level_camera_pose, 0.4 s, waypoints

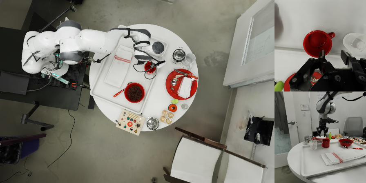R 116 1217 369, 1 100 6, 25 -6 97, 43. Camera 1351, 0 99 11, 100 0 0
R529804342501600506525494597043

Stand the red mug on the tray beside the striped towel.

R521803324505598520522480595043
